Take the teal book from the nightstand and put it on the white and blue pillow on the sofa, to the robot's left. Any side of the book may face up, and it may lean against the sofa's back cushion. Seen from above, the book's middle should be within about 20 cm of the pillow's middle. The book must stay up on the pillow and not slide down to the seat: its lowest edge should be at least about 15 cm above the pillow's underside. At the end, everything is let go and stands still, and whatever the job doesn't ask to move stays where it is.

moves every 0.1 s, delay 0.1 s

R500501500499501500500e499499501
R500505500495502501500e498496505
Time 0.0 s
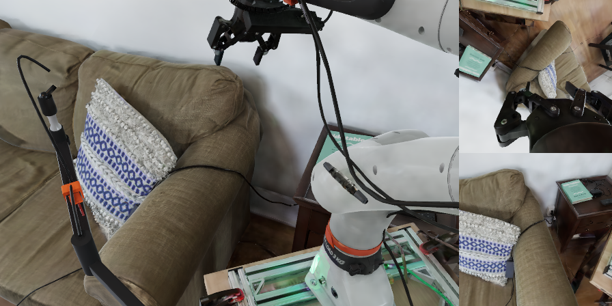C540 R505601443475595517408482464087e588555333

R500512499490505502500e495491511
R499519498483509504500e492485519
R499525497475513505500e489479528
R499529497468517506500e485473537
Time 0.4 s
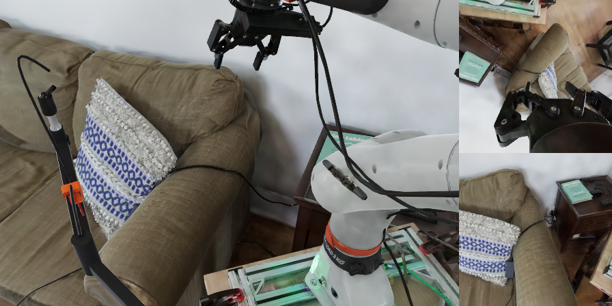C540 R505605443474596510407478470087e587553336

R498531497462521506500e480469547
R497531498456524506500e477467556
R496529499452527506500e474467566
R494526502447529506500e471468575
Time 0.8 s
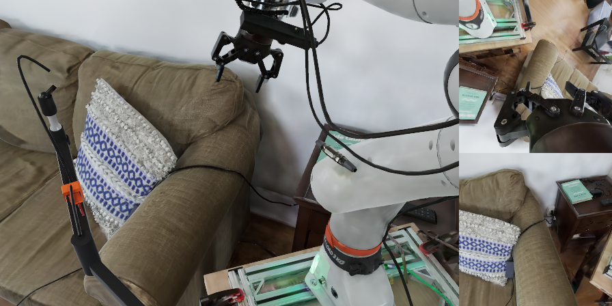C540 R505616440467593482406466499087e583546347

R493523506444531505500e469472584
R494520512441533504500e468477592
R495518521438535503500e468485599
R498517530436536503500e469493604
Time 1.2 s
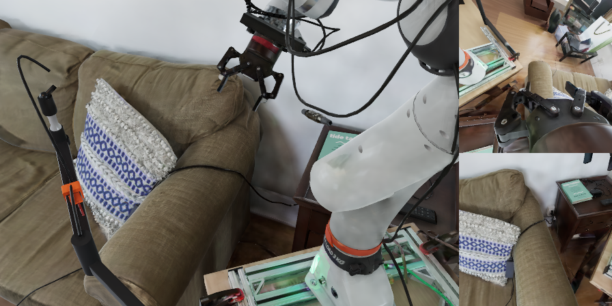C540 R504625439450571450415473546087e576539367

R502518541435537502500e470503609
R509521552435537502500e471513611
R517526561435537503500e474524611
R527532569437537503500e478535610
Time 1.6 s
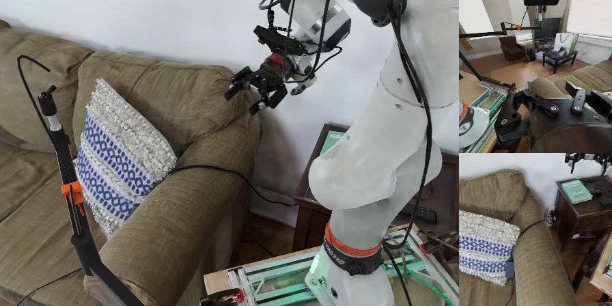C540 R505632448426533441441511580087e569539394

R538540575439536504500e481545607
R550549576442536504500e484555602
R561556575446535504500e487564596
R573563569450534504500e491571589
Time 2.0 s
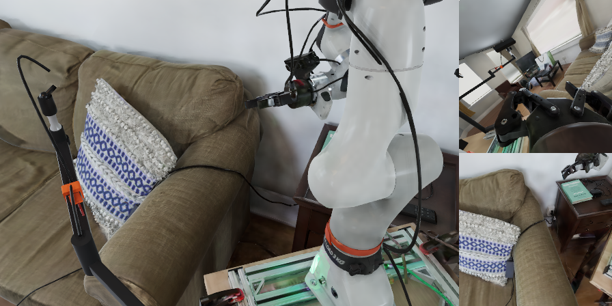C540 R516644468406500467473559576087e564549422

R583566561454532504500e495577580
R591568551458530504500e499582572
R596567541463528503500e502585563
R598564530467525502500e505586553
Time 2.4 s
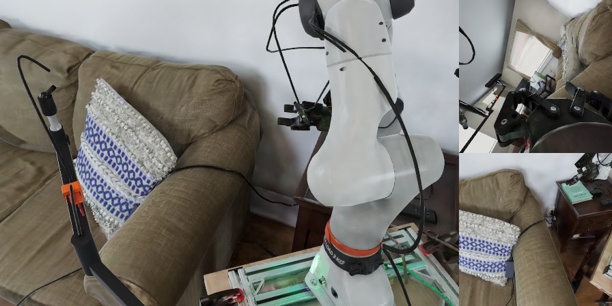C540 R540663485401490506494588548087e563568444

R596559519472522501500e506586544
R592553510475519501500e508584536
R587546502479516500500e509582528
R580540496481513500500e509578521
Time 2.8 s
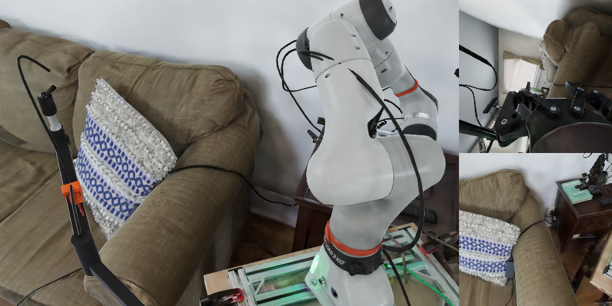C540 R571682490407498537505598519087e566593457

R572533492484510499500e510573515
R563527489486507499500e510567510
R553521489488505500500e509560506
R544516489490503500500e509552503
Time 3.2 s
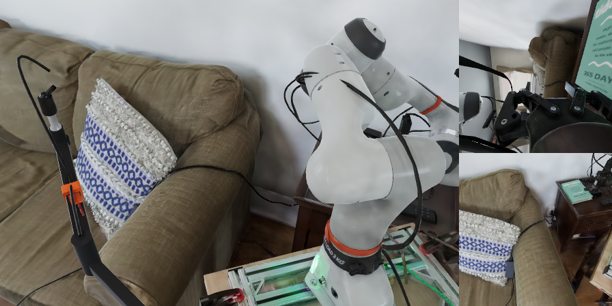C540 R589691487412505546508600505087e568609461

R535511491492502500500e508543501
R527507493494501501500e507534500
R519502497496500501500e506523499
R512499500e505514499
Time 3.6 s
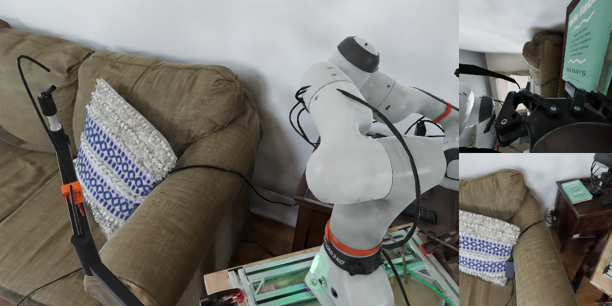C540 R599696483413511549511599496087e569621462

R508496503
R506494504
R505494505
R505493505
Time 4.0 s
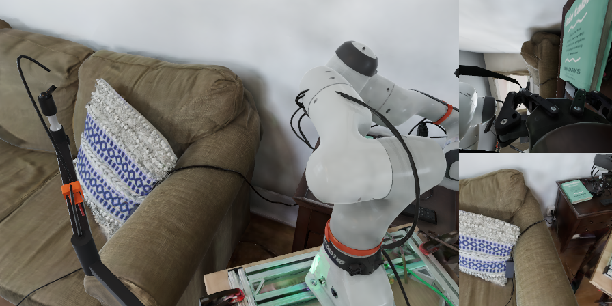C540 R600696483413512548511599495087e569623462

R505493504
R505495503
R504497502
R503499501
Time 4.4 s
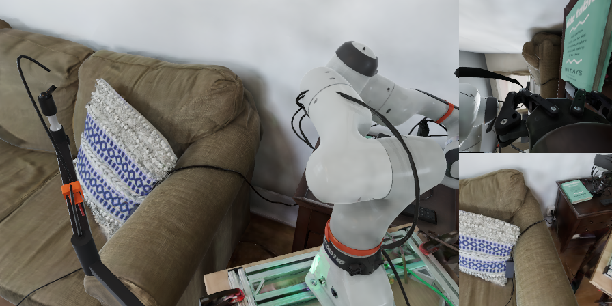C540 R601695483413511548510599495087e570623462

hold
hold
hold
hold
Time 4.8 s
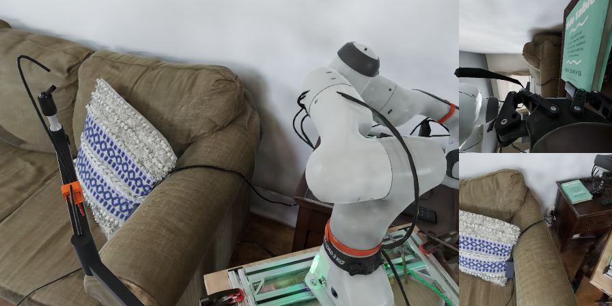C540 R602695484413510548509599495087e571624462

hold
R508509494499500498468
R518519487498500496468
R524525483497500495470e526504498
R528535481496500491481e525501498
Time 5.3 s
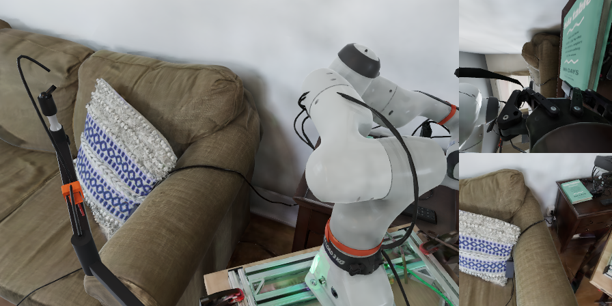C540 R603696482413512548510599493070e572625462

R527541481494499487491
R518535486496499488500
R508536491494498485500e499484501
R500539494492497482500e486479503
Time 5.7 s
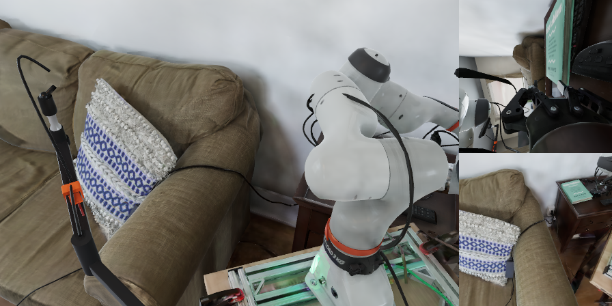C540 R612706478416522549518597487055e577627461

R496535497493497483500
R492527500496497486500
R488517501498498491500
R487512500500499494500e496471502
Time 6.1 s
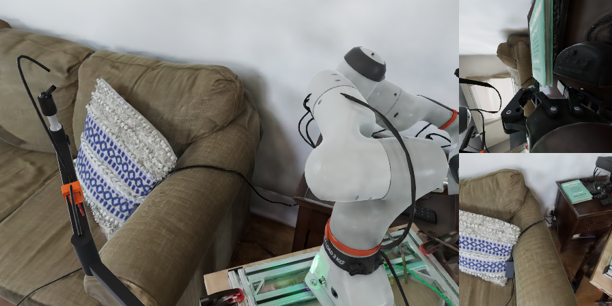C540 R613717477419538544532593480055e574626461

R485506502501500496500e498466502
R482501505502501497500
R479496509502501498500
R477495509502501497500
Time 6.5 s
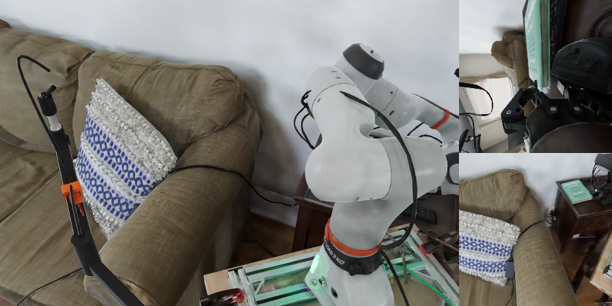C540 R610720479419539544533592479055e572623462

R477496507501500497500
R477497506e487469500
R481498504e490472500
R484498502
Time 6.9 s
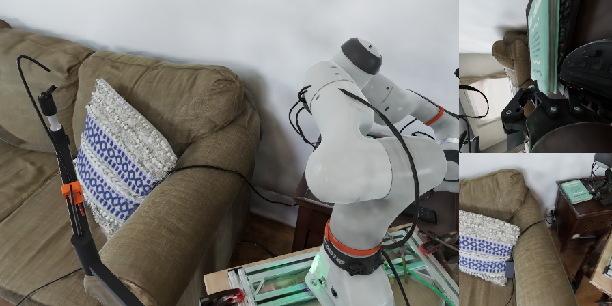C540 R606719482419539544534592480055e570620462

R489497499
R491498497
R494496496503501502483
R495493495505500507483
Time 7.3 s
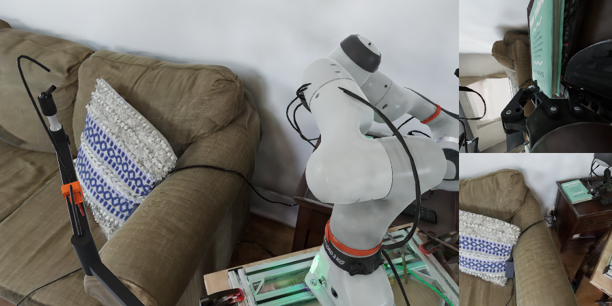C540 R604719483419539544534592481053e570618462

R497491495508500511468
R498486495511499514478
R498487496510498511462
R498491496507498506468
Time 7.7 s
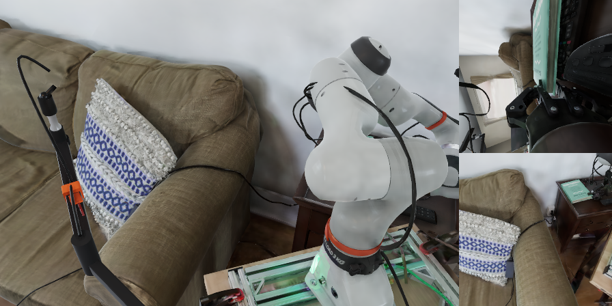C540 R604717482417529548525596485029e575619462

R497496496504497502474
R495498496502497500475e506493499
R494497496502497500475e505492499
R494497496502497500490
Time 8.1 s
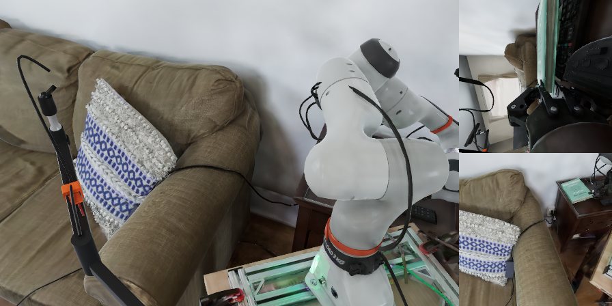C540 R604717482416525548521597488026e579619461

R496497497
R497497499
R499496501
R499483503503501505490
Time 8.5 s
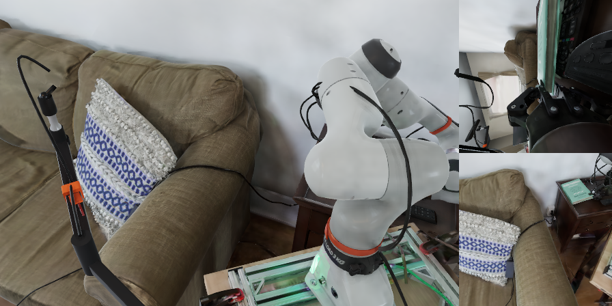C540 R603717480415524546522597489026e580619461

R500469504505501509490
R496457505506502512490
R492448506507502514490
R479445507506502511490
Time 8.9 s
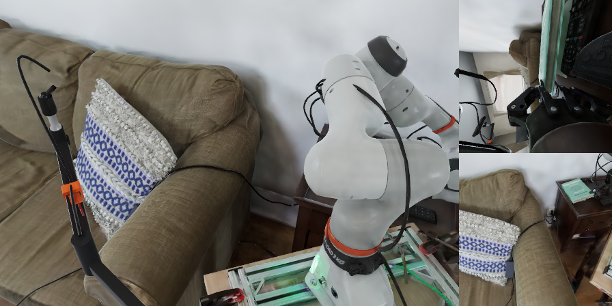C540 R603711480413518546516598491026e582616461

R466444508504502508490
R455443509503502505490
R447442508502502503490
R458454506
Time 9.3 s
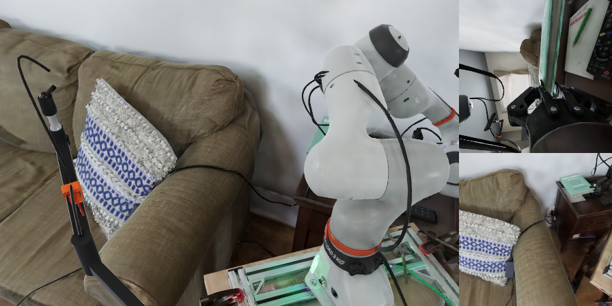C540 R594697483412509546508600496026e578607460

R473467503
R489480501499504501490
R500488499499504500490
R505492499498504500490
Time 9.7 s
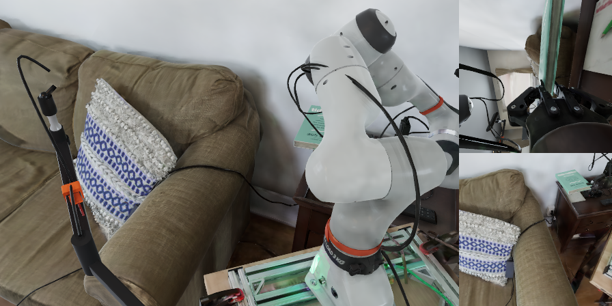C540 R586691483412508546507600497026e571600460

R504493501499503500490
R500494504
R498495505
R497497505
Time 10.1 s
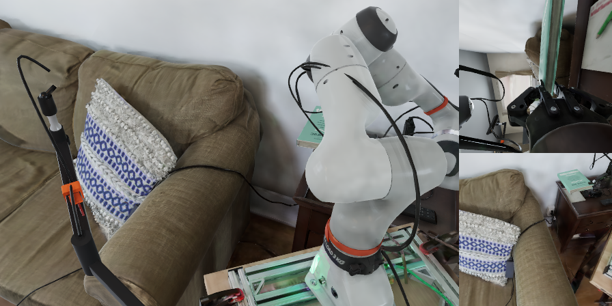C540 R588689482413509549507600495026e570599460

R497499504
R499500502
hold
R502501499
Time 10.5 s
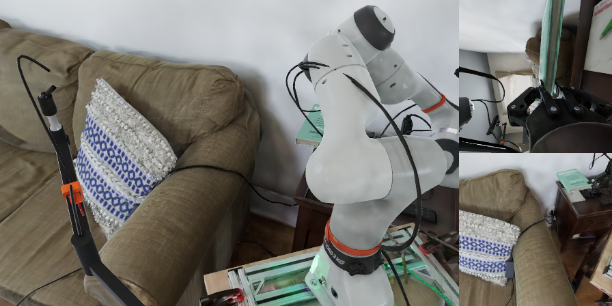C540 R586689484413509548507600496026e569599460

R502501499
R502501499
R502501499
R502501499
R502502499
R502502499
R501502499
R500502499
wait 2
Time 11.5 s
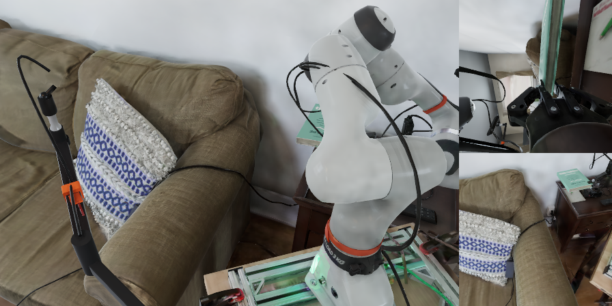C540 R587689483413508549507600496026e569599460

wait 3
R487494503501498499490
R473487506502497498490
R461480508503496498490
R463480507503496497490
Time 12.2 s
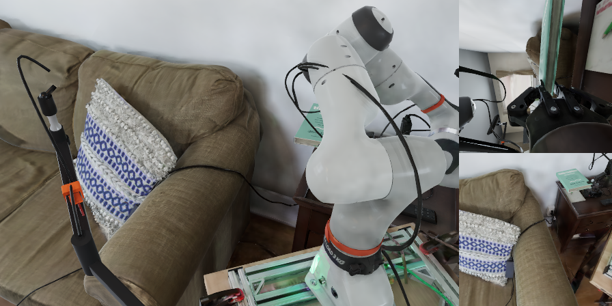C540 R585688484412508547507600496026e567599460

R459476506503497497490
R459474506503498497490
R458472507503499496490
R466477506502500496490
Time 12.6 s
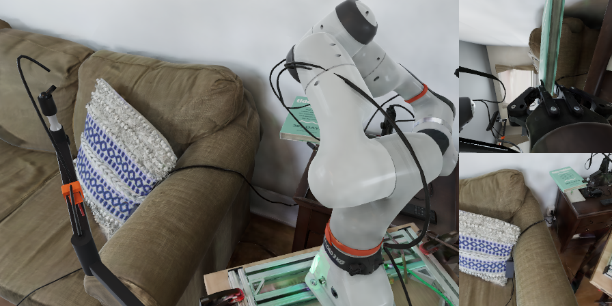C540 R573683486409507541508600500026e557594458

R465477506502500496490
R463476507502500497490
R460475508502500497490
R467479507501501497490
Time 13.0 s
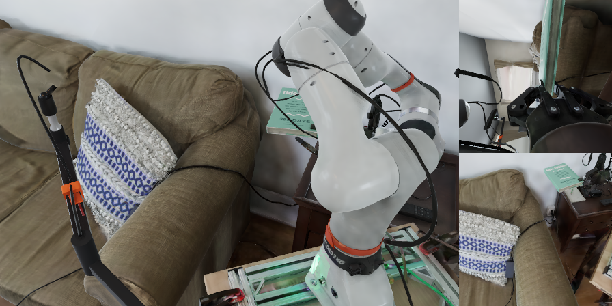C540 R561677488407508537510599505026e548586453

R464478507501501497490
R462476507501501497490
R459474508501500497490
R466478506
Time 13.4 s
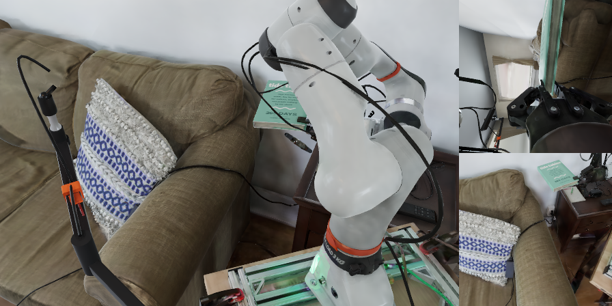C540 R552672490406509534512599508026e541580447

R464478507501501498490
R462479507501501498490
R459478508502501498490e483464460
R466481506e487468465
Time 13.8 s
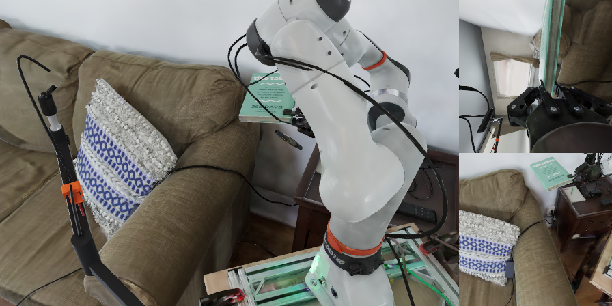C540 R541667492405510531514598510026e534574440

R463482507501501498490
R462484507501500498490
R458484509501500498490
R466486507
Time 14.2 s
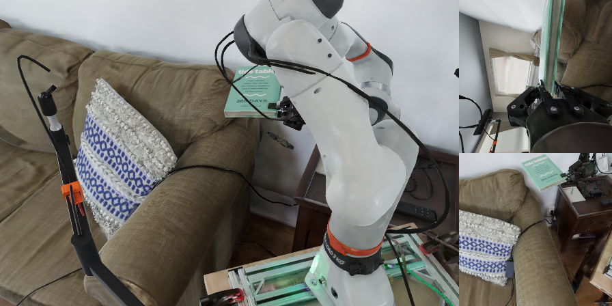C540 R530663495405511528516598514026e528569432

R464487508501501499490
R463488509501501498490
R458488511502501498490
R466489509
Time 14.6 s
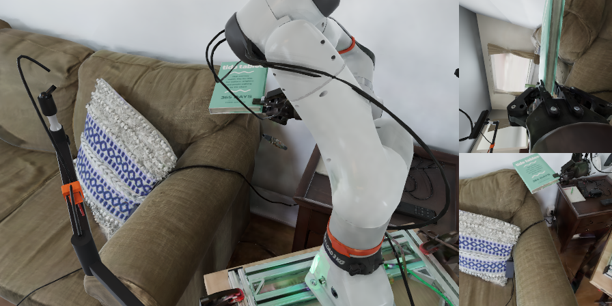C540 R519661497404512525517597516026e525565425

R463491510501500499490
R462493512501500499490
R457494516501500498490
R464496514
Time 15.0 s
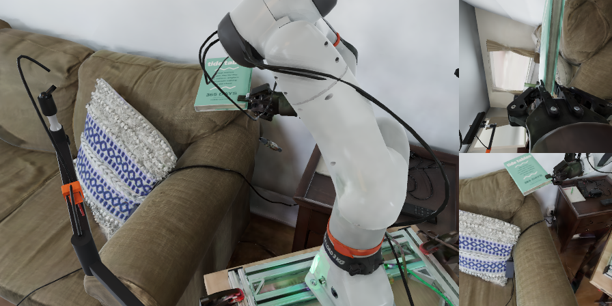C540 R508660499403513523517597519026e522564420

R460499513501500498490
R459501513501500498490
R455503515501500498490
R463502513
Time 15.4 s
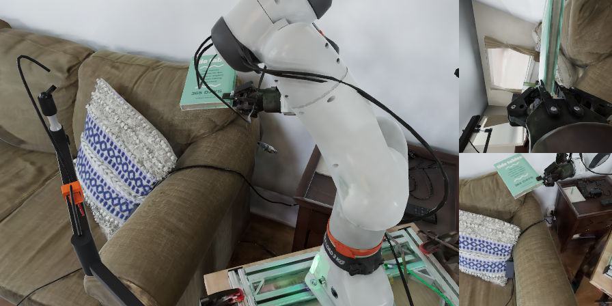C540 R495660502403514520518596522026e519564417

R461504514501500498490
R460507515
R456511517501500498490
R464511514
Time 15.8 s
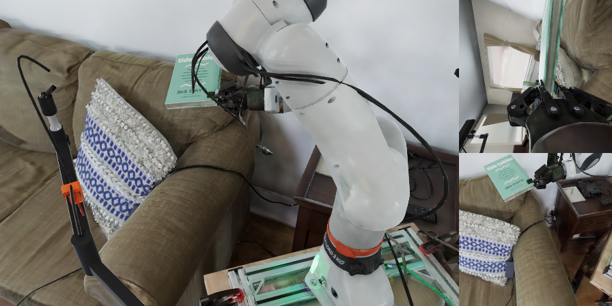C540 R483660505403513519517596524026e517565416

R462515514500499496490
R461517515501499496490
R456518517501500495490
R464516514501500496490
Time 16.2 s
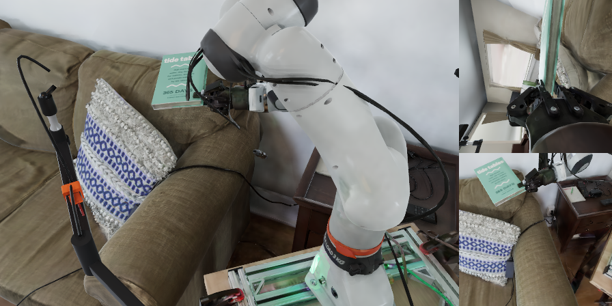C540 R472663508402513516517595526026e514568416

R462518514500500496490
R461520515501500496490
R457522518501500496490
R465520515501500496490
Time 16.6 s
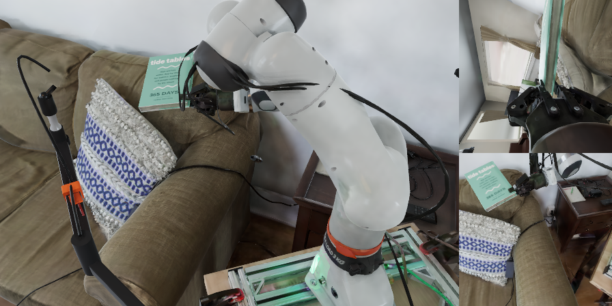C540 R461667510402514514517595528026e510573416

R466526514500500496490
R468532515500501496490
R468536516500501497490
R473532514500501497490
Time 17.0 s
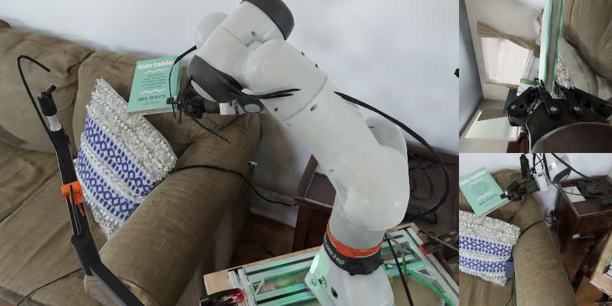C540 R453672512402515513518594529026e507578417

R480533513500502497490
R486531512500502497490
R489528511500503498490
R491525510500503498490
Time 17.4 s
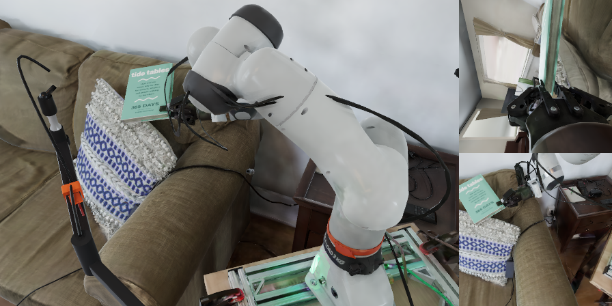C540 R447680513402516511518594529026e504585419

R492522509500503498490
R493519508500503498490
R494517508500503498490
R494516507500503498490
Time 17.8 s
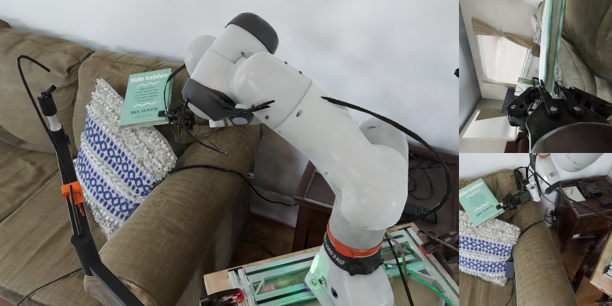C540 R445685514402516511518594529026e503590420

R495515507500503498490
R495515507501503498490
R495513507501503498490
R496511507501503498490
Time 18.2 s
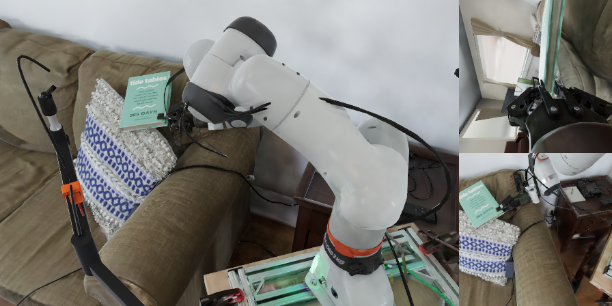C540 R444688514402516511518594528026e502592421

R497508506501503498490
R498507506501503498490
R498506506501503498490
R498506506501503498490
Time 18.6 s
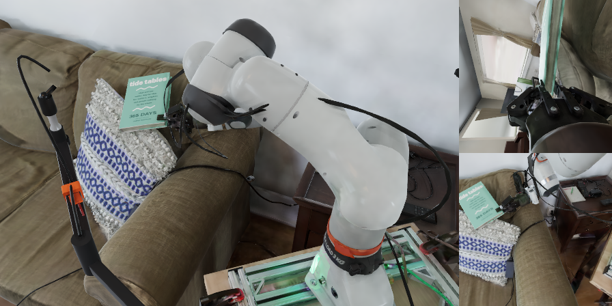C540 R444689515402516512519594528026e502593422

R498504504501503498490
R499502502
hold
hold
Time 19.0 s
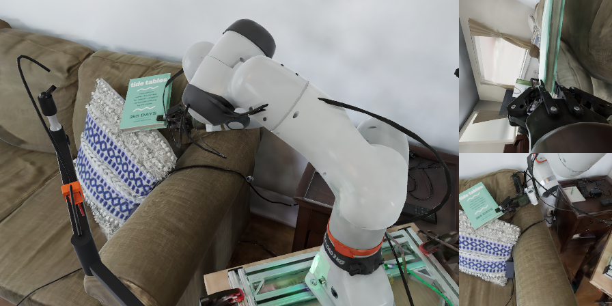C540 R443690516402517513520594528026e502593422

hold
hold
hold
hold
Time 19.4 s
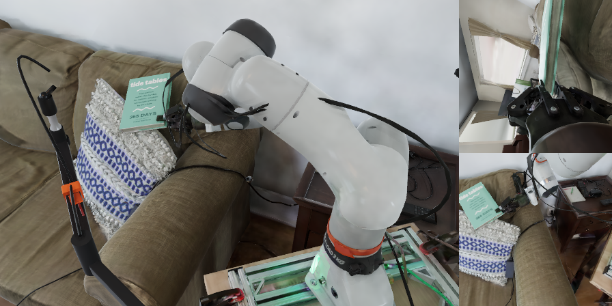C540 R443690516403518514521593529026e502593422

hold
hold
R502500499
R502500499
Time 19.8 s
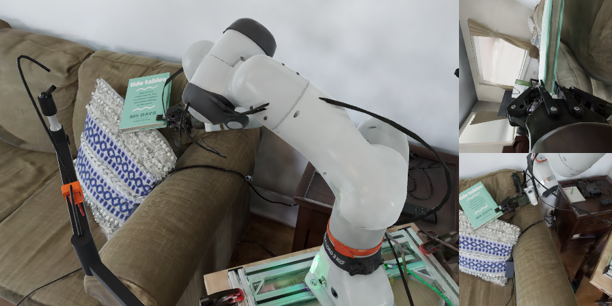C540 R443690516403518514521593529026e502592422

R502501499499500500520
R502502499499500499520
R502506499499500498540
R501510498499501496531
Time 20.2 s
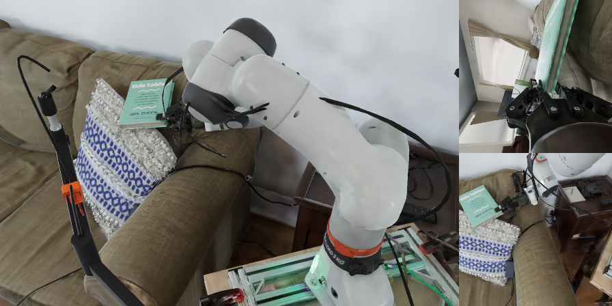C540 R443689517403518515521593529043e502592422

R501516497498501494540
R501519495498501493535
R500519494498500493525
R499517493498500494516
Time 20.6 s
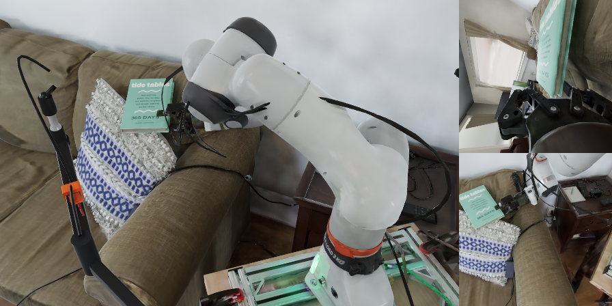C540 R444691518404521517525593529077e502592421

R509512491498499495506
R519508489498499496500
R528503488498499496500
R534497486498498497500
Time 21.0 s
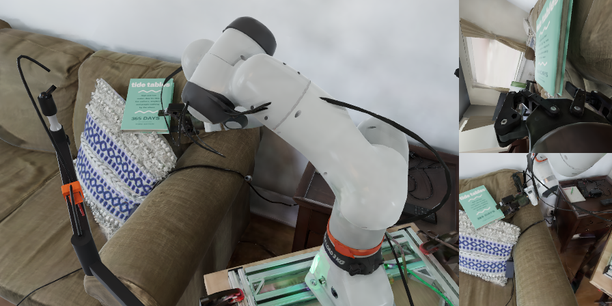C540 R446692518404523519528592528088e502591421

R534480480498497497500
R534464475498496498500
R531450471498496498500
R528440469498496499500
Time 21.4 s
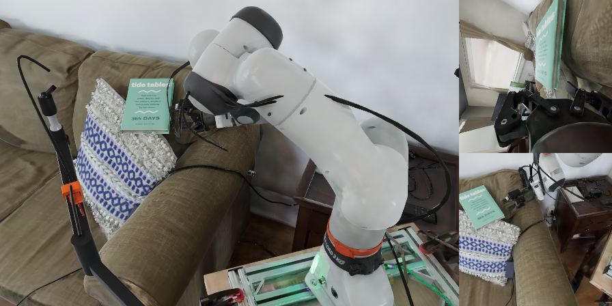C540 R455686517405525520529591528088e504584419

R519455472497497499500
R511474476496497500500
R505492481496497499500
R503504485496497498500
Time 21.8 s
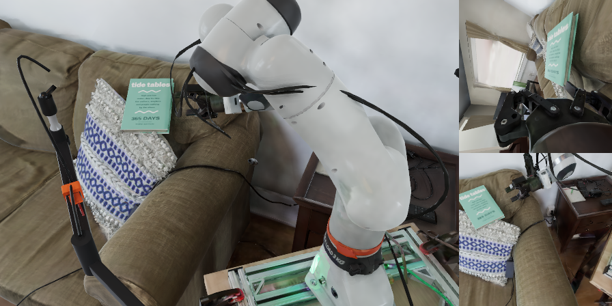C540 R461671513405523520528591529088e509573414

R501508488497497497500
R501507490498496497500
R500505493498497498500
R500503497498498499500
